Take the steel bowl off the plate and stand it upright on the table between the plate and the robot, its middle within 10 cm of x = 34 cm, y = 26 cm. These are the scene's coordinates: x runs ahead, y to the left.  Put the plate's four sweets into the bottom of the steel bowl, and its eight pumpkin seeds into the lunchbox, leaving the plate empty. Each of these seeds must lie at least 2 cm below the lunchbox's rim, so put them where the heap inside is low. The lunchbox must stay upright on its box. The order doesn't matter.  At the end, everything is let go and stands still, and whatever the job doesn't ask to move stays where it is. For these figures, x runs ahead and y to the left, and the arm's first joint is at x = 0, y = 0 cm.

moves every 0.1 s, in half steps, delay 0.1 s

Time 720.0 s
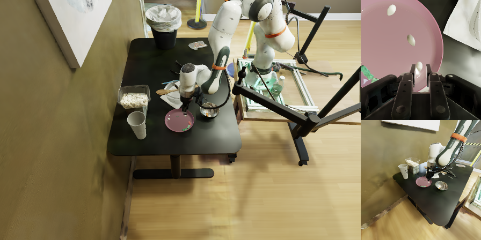C554 R511752452499600497520503598020e577598484

R497526494
R499526496499504501500
R499526496
R497520494
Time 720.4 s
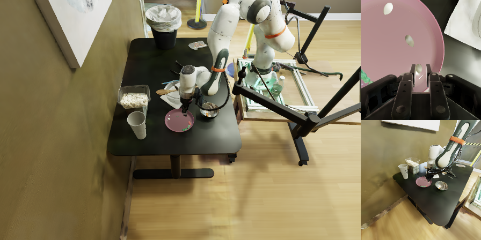C554 R511755452499600497521503598020e576600483

R497514494
R497510494
R499506496
R499506496
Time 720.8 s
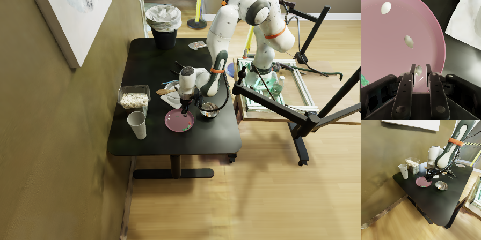C554 R510756452499600497522503598020e575601483

R500504497
R501504499
hold
hold
